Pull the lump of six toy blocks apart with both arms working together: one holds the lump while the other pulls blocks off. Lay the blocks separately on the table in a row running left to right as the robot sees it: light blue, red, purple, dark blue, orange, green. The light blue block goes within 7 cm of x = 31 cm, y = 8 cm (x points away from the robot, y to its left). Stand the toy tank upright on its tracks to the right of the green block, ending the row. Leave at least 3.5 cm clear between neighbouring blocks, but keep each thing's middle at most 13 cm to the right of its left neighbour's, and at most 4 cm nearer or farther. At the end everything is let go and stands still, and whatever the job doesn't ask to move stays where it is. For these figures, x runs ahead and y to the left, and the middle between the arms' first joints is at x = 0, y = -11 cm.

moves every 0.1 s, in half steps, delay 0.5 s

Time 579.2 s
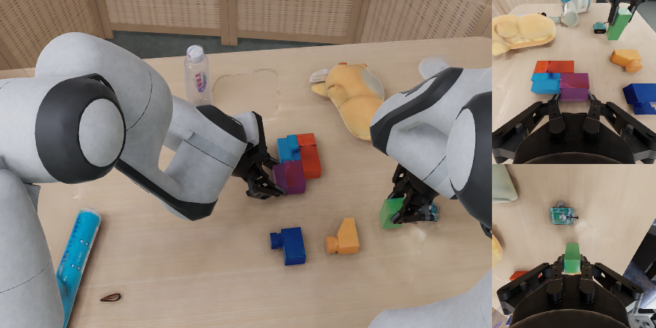C558 R568754382474596497512500401029e568604314 L516767407564577508512500401052e442632341

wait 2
R500510504
R501518506500498500490
R501522506
R501528508
R503528508
R503526510
R503524510
R503520510
R503516510502500496525
R503512510502500496525
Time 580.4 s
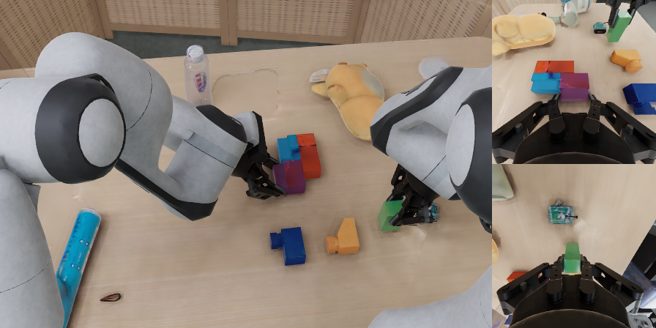C558 R568756382472596496512499401029e568604315 L516767407564577508512500401052e442632341

R503510510502500496525
R503510510502500496519
R503510510502500496510
R501510508
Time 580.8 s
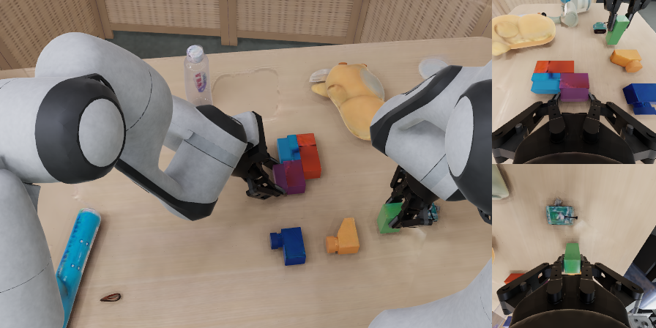C558 R568758382472596495513499401029e569605318 L516767407564577508512500401052e442632341

R497508506
R496506504
R494502503
R496500502
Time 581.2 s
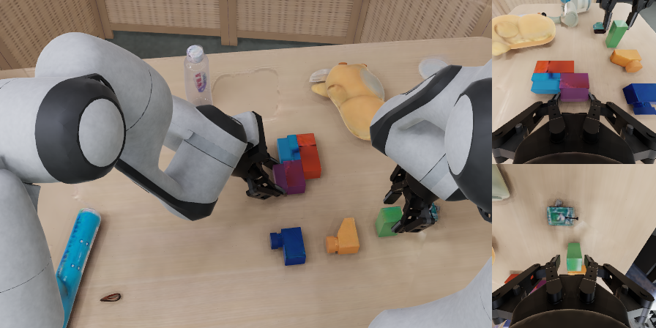C558 R569758382473596496512499401054e569605319 L516767407564577508512500401052e442632341

R496498502
R498498500
hold
R506476499
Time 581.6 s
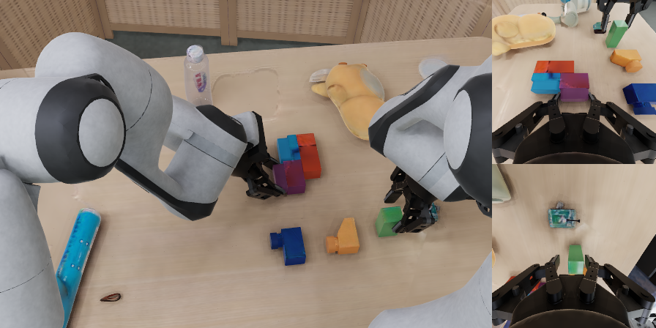C558 R569759383474596496512500401054e569605320 L516767407564577508512500401052e442632341

R512456499
R515418508500494500531
R519384512498488502531
R499398526496474504528
R482426534496464504520
R465462540494454503512
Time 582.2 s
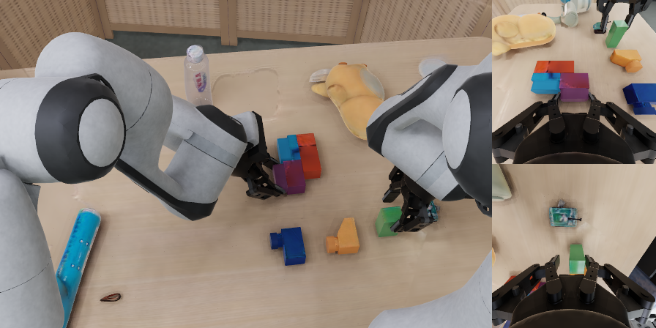C558 R568759384474596497513500401054e569605319 L516767407564577508512500401052e442632341

R453492543490448501500
R446510548488444501500
R445518554488442501500
R449520558488442503500
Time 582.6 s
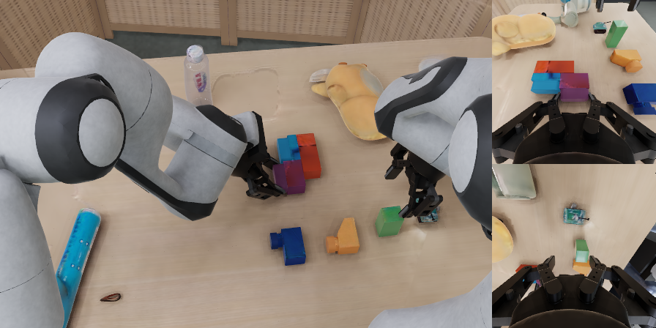C558 R568746389473596495524502403082e568603313 L516767407564577508512500401052e442632341

R453520559488442503500
R456518561488442503500
R458516562488442501500
R458514564490440501500
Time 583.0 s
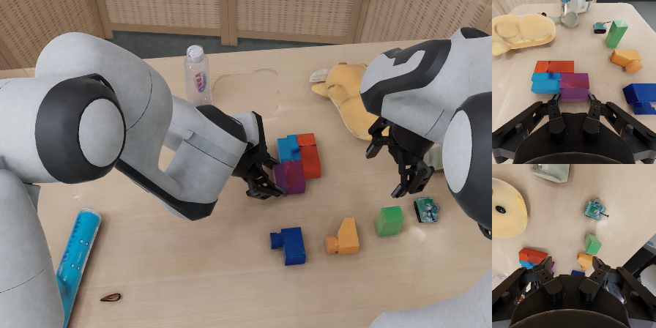C558 R559744396475596487548501412085e567605317 L516767407564577508512500401052e442632341

R458514564490440501500
R458514564490442501500
R460514566488442499500
R460514566488442499500
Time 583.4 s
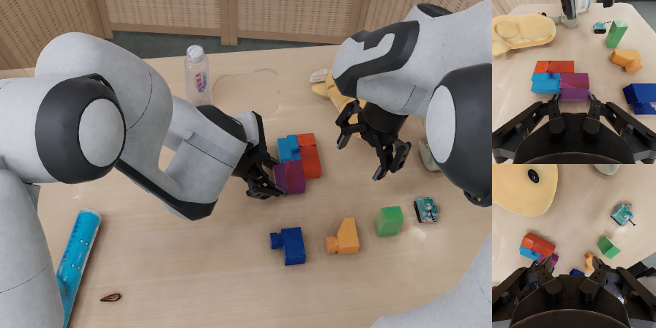C558 R550746405478595478571500429085e566609329 L516767407564577508512500401052e442632341

R462512568490442499500
R462512570490442499500
R464512570490442499500
R465512570490442497500
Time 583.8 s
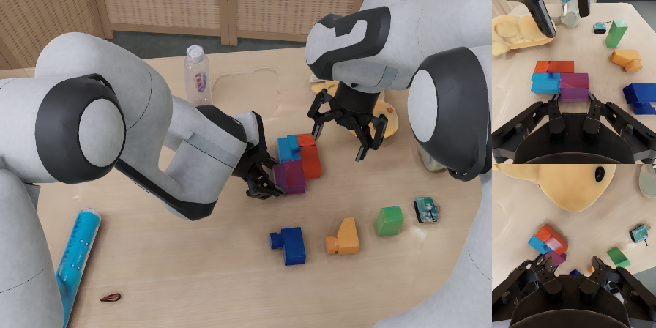C558 R542748413483594471586500450085e564614338 L516767407564577508512500401052e442632341

R470514569490446497500
R483512554493460495500
R496522538493470495500
R510530521495478493500
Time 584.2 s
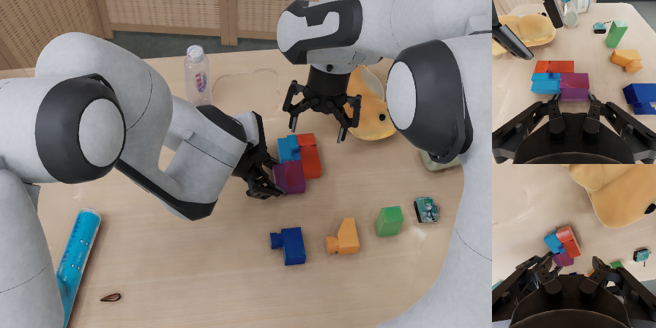C558 R531749423492593464598501480085e561623349 L516767407564577508512500401052e442632341

R517532512495482493500
R517528506495484493500
R517520506497488494500
R520514504497492494500
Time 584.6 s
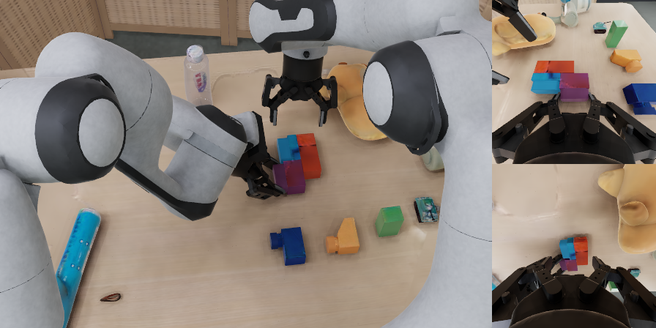C558 R524752430499592462600502502085e557631356 L516767407564577508512500401052e442632341

R522510503499494494500
R524510503499496492500
R526510501499496492500
R524512501501498492500
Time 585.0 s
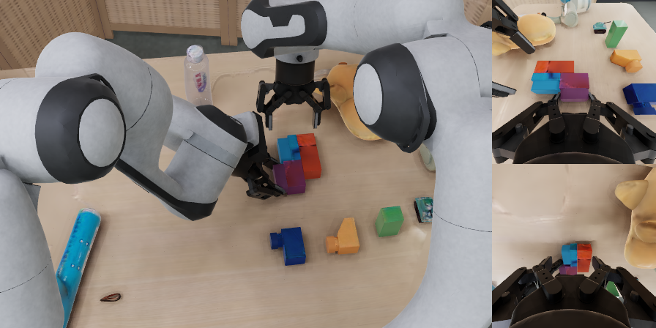C558 R523757430501592460600503509085e556635359 L516767407564577508512500401052e442632341

R524508503501498492500
R524504505501498492500
R524500505501498492500
R523498507503498492500
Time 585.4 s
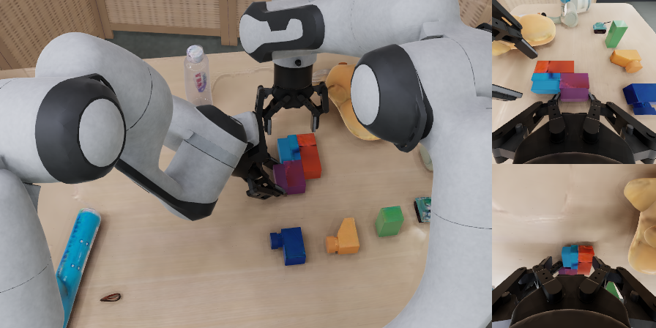C558 R522759430502591459599503511085e556637360 L516767407564576508512500401052e442632341

R523498507503498492500
R523498507503498492500
R520498504
R516498504
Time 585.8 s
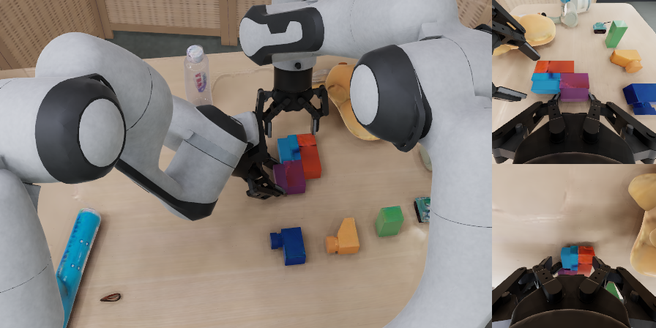C558 R522761429502591459599503511085e556637361 L516767407564576508512500401052e442632341

R512496501
R508496501
R506496501
R502496498
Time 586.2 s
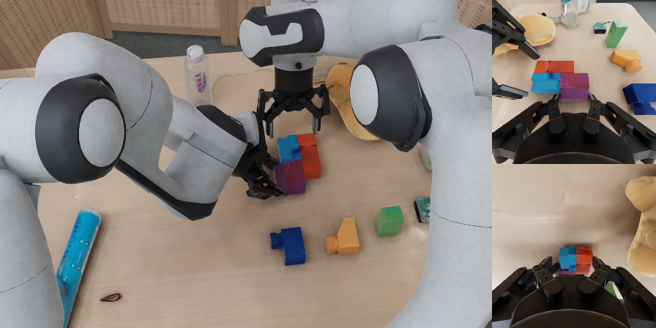C558 R524761430504591460599501513085e556637361 L516767407564576508512500401052e442632341

R500496498
R498496498
R498496498
R498496498
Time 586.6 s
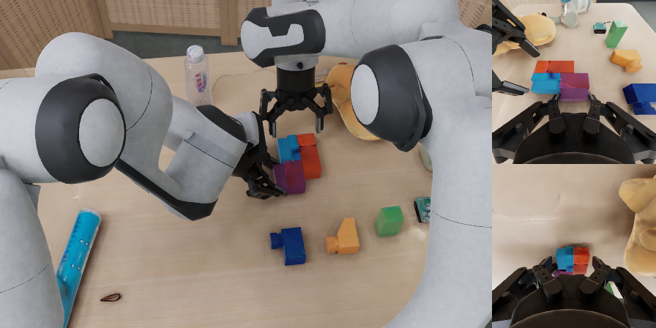C558 R525761430505591460599500512085e556637361 L516767407564576508512500401052e442632341

hold
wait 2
R498500496
R498500496
R501510490
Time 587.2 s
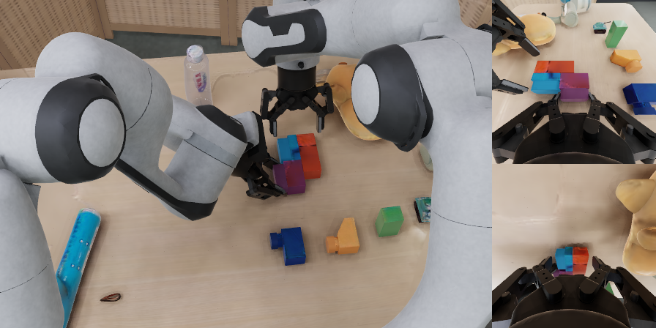C558 R525761430505592460599499512085e556637361 L516767407564576508512500401052e442632341

R502518486
R502528482
R502534484
R502536486
R501536490
R501532494
R502528498
R502522502
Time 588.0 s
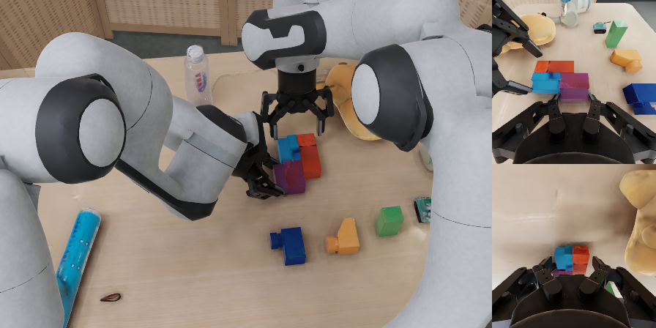C558 R526762428506591459599499512085e556637361 L516767407564576508512500401052e442632341

R501518506
R501516508
R501516508
R501514506
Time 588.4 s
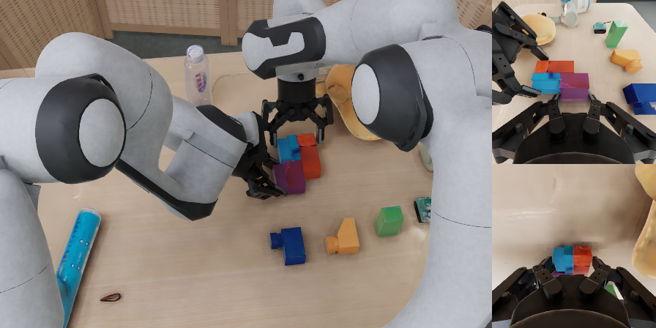C558 R526765426505591459599499512085e556637361 L516767407564576508512500401052e442632341

R502512504
R502508504500502500460
R500502504500502500460
R500498504500500500460
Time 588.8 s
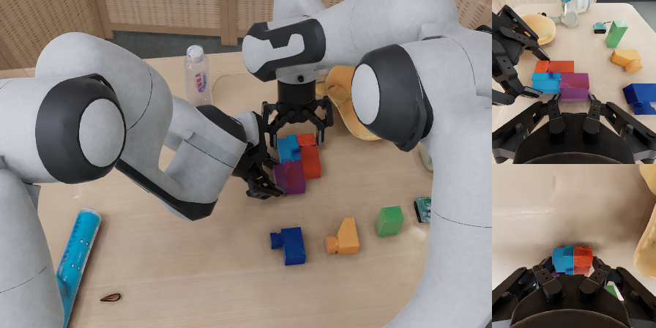C558 R526766426505591459599500512085e556637361 L516767407564576508512500401052e442632341

R498496504500500500460
R498496504500500500460
R498496502500500500460
R498498502
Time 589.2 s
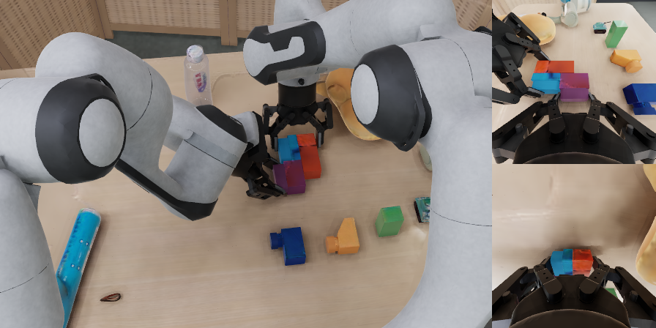C558 R526768426505591460599499511074e556638361 L516767407564576507512500401052e442632341

hold
hold
hold
L494500497
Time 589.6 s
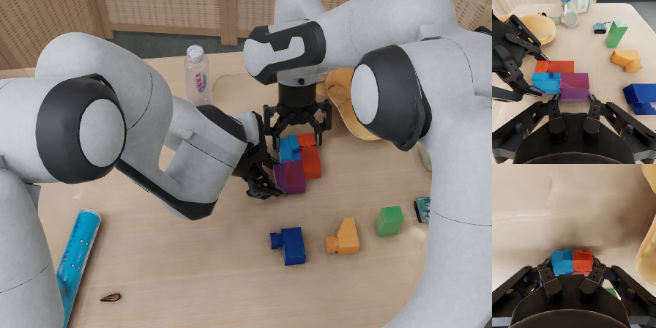C558 R526768427505592460599499511073e556638361 L516766408564576508512500401052e442632341

L488500497
L480500496
L474498495
L467498492
R502496498 L461496489
R504496498 L457494487
R506496497 L454494482
R508498497 L454490480
R506498497 L456484479
R504498496 L464468480
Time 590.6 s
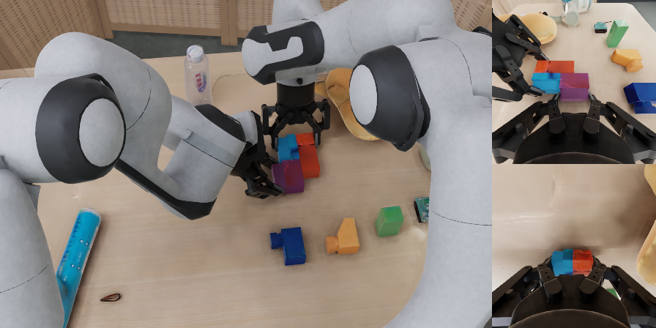C558 R525768427505592460599499511073e556638362 L515767408564576508512500401052e442632341

R500498496 L472450481
L473426473
L472406466
L470408460
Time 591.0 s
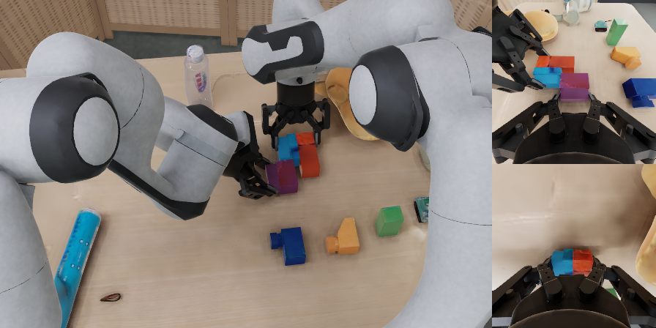C558 R526768427505592460599499511073e556638362 L511767407564576508514499401052e440630340

R498498498500498502514 L461430437
R498498498500498502512 L452456414
R498498498500498502512 L448478397
R498498498500500502507 L445490389
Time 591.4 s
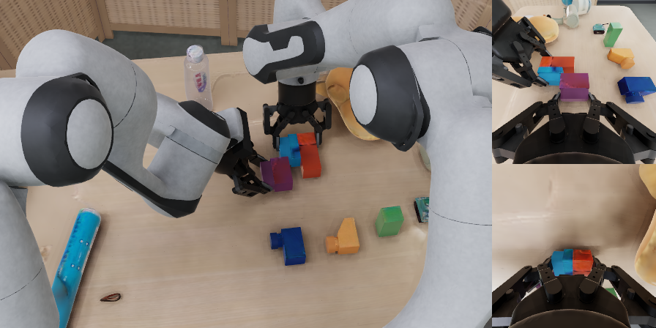C558 R526768427505591460599499511073e556638362 L509760406565576508512500401052e440626335

L443492387
L444490391504506502490
L442488392504506502490
L442488392505504505490
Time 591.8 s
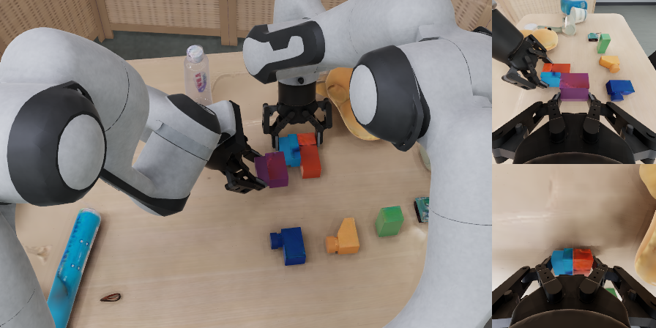C558 R526768427505591460599499511081e556638362 L505753401565576508513499401052e440618327

L444488395505504505490
R500484504 L444500395505504505490
R499468510 L444510395506504503490
R498462514 L450514410506504503490
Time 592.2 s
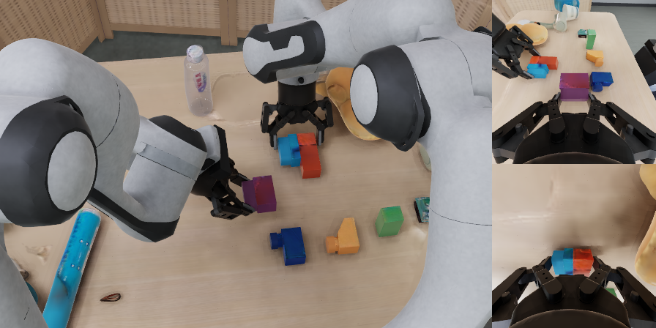C558 R526768427505591460599499511085e556638362 L499753388565576507513498401052e440613319

R501442512508500501468 L462540433506504503490
R503430510516500502468 L471564458504504502490
R502444504514500504471 L481556476504504502490
R511464475524500505479 L484546486
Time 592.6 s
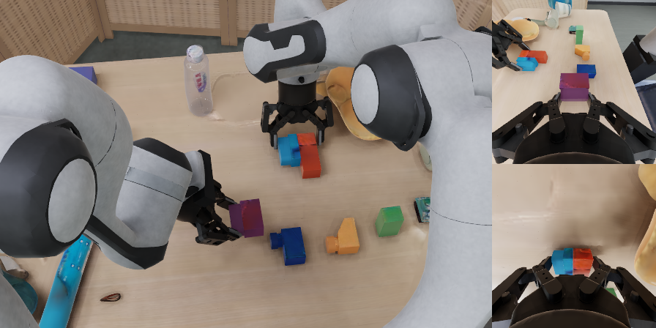C558 R526766427505591460599500511085e556637361 L493753373564576507513498401052e442608311

R518486450534500506488 L487532494
R522502430538502504500 L486520502
R525502422536502504500 L485512504
R525498428534502504500 L488510503
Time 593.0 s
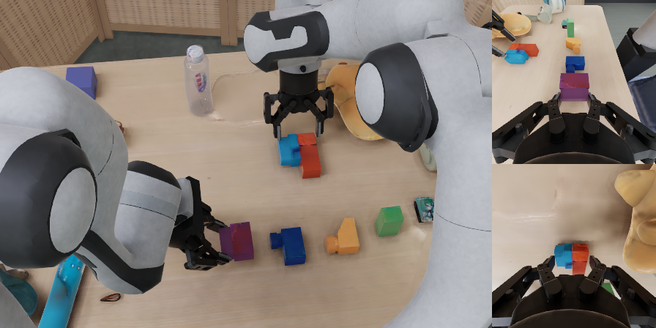C558 R526759429505593463599499512069e557634358 L490757366564577508513499401052e442608310

R518492450526502501500 L492506499
R517490462522502501500 L498504498
R513492473520502500500
R510494481520502500500
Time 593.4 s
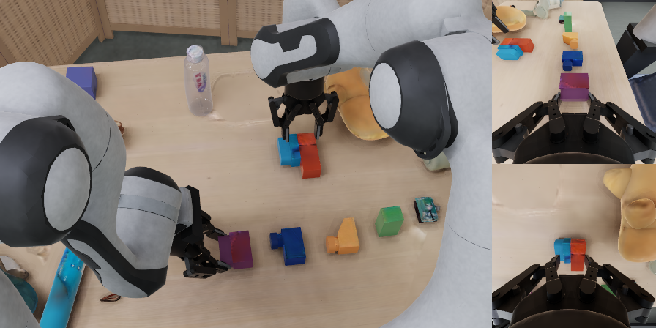C558 R528757423502597477599500512053e559623349 L489761365564577507512500401052e440610314

R510496483518504500500 L502498498
R510496485518504500500
R510496487518504500500
R511496489516504500500
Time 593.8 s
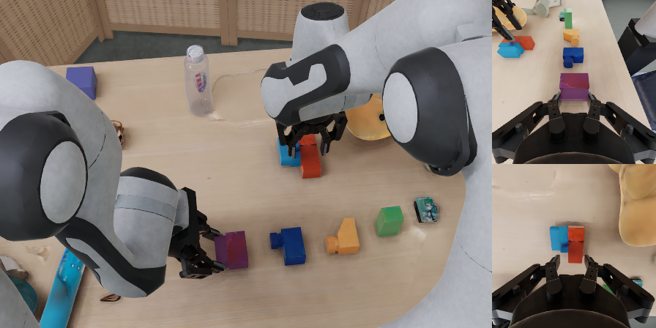C558 R530757416501599487599501513053e559616341 L487763365563577508512501401052e439611315

R509496493514504500500
R508494501512504499500
R505494507510504499500
R505494511508504499500
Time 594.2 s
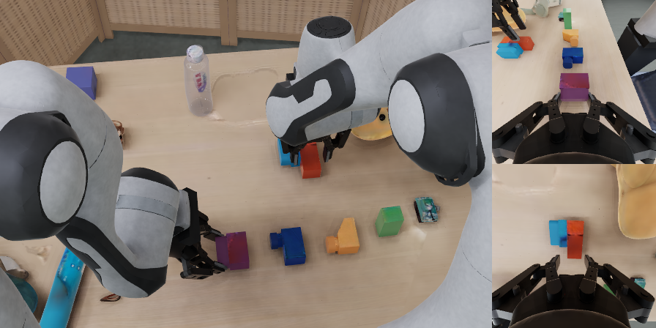C558 R531757412500600494599501513053e560614337 L488762365563577508511501401052e439611315

R503496512506504499500
R503498512506504499500
R503498510
R503500508
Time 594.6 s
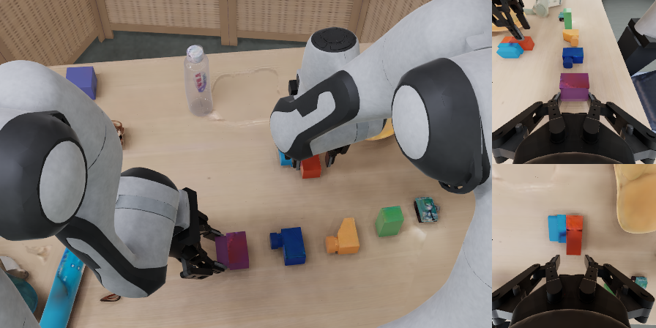C558 R532757410500600497599500513053e560612335 L488762365563577508512501401052e439611315

R502500504
hold
hold
hold
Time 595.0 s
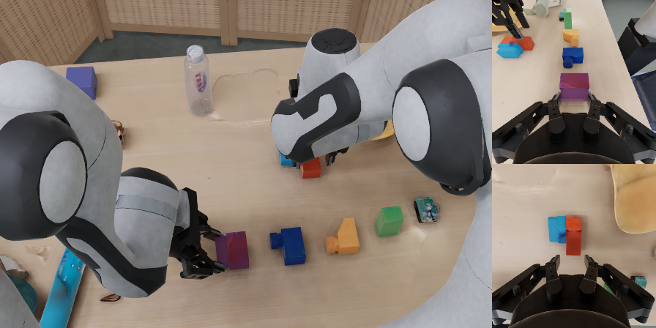C558 R532756411500600499599500512053e560612334 L488762365563577508512501401052e439611315

hold
R498516504 L500506500
R497532508500502500500 L502514502500500498490
R499546508 L502520502
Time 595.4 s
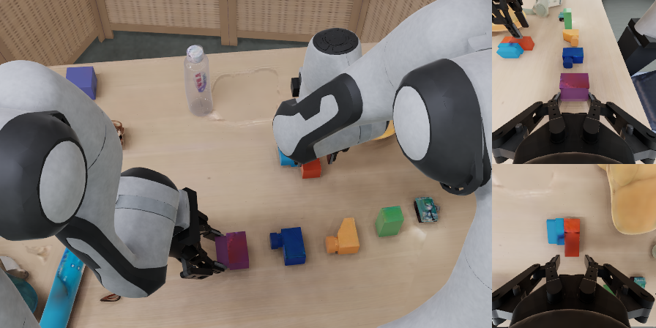C558 R533756411500600500599500511053e560612334 L488762365563577508512501401052e439611316

R497558508 L502524502
R497560506 L502528504
R495556507 L501528506
R495548509 L501524508
R495538511 L499522510
R494530513 L499520510502500498526
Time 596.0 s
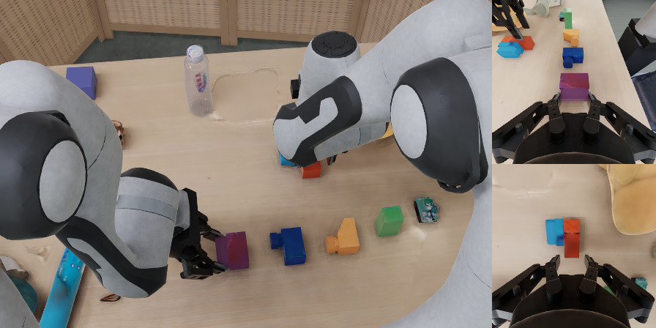C558 R533759412501600501599499510053e560613336 L488763364563577508512500401052e438611316

R494524515 L499516512502500498526
R494518515 L499516510502500498526
R494516515 L499514510502502498520
R494514515 L497514510502502498511
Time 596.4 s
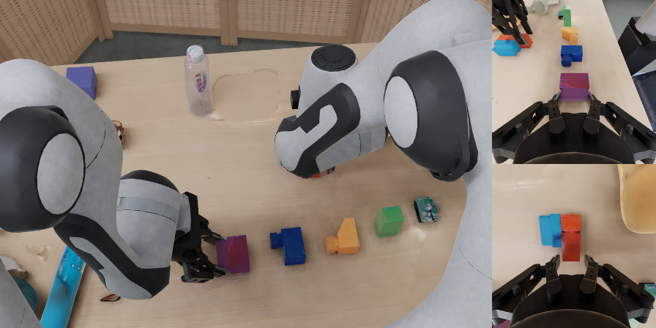C558 R533765411501600501599499510053e559616340 L488765364563577508512500401052e438612318

R494514515 L499512508
R494514515 L486494502
R496512514 L474472499
R497510510 L458444497
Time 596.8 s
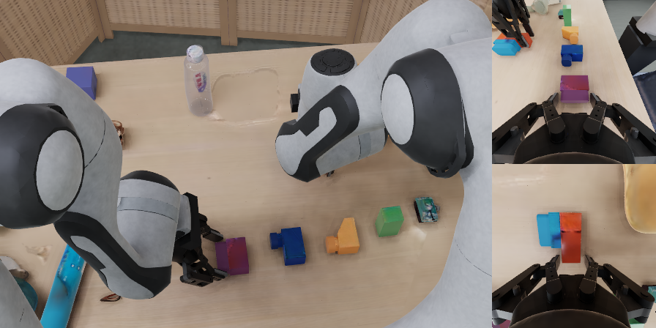C558 R533766411501600501599499510053e559617341 L488765364564577508512500401075e437613319

R500506504 L446420496
L439402491
L450416482
R500496498 L482438502494500501500
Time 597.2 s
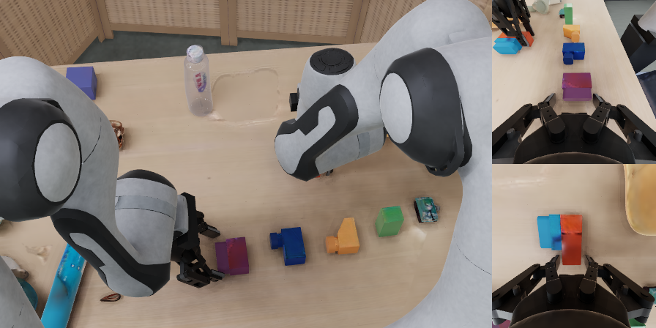C558 R533767412500600501599500510053e559617342 L486767365564576509512501401078e436613319

R500494498 L514460522492500503500
R500494498 L537474547492502501500
R500496498 L539482541492502499500
R500496496500500500460 L548490552492502499500
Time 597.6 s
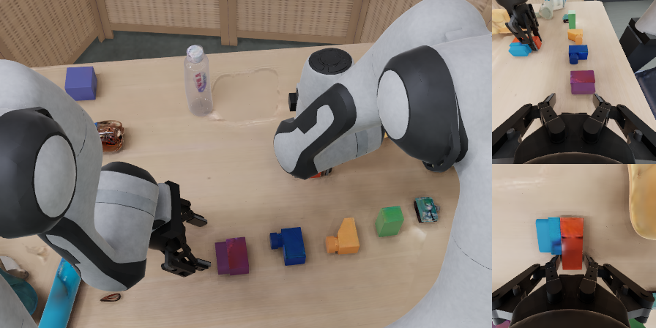C558 R532769413500600500599500510053e559619344 L479758369565575510512503401078e437610313

R500496496500500500460 L551498558492502501500
R500496496500500500460 L554502569492500503500
R500496496500500500460 L548504556492500503500
R500496496500500500466 L551504560492500503500
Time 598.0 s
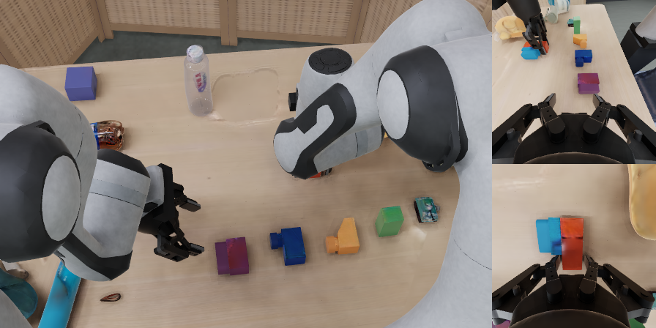C558 R532769413500600500599500510053e559619344 L480753375564576511512504401078e439608309

R500496496500500500466 L551504564492500501500
R502496496500500500466 L556504575494500501500
R500496496 L547502562494500501500
R500498496 L549504564494500503500
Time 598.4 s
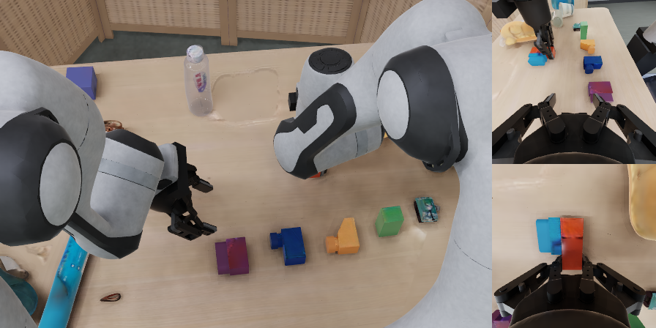C558 R532768413500600500599500510034e559619344 L485753385565576510511503401078e438610315

R500498496 L548504568494500503500
R500498496 L553502577494500503500
L547500564
L550500568
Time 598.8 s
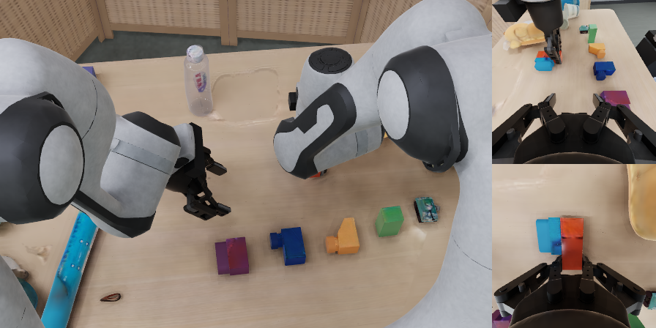C558 R532768413500600500599500510034e559618344 L492753395565575509511503401078e437614321

L552500571
L557498579
L549496566
L557508561
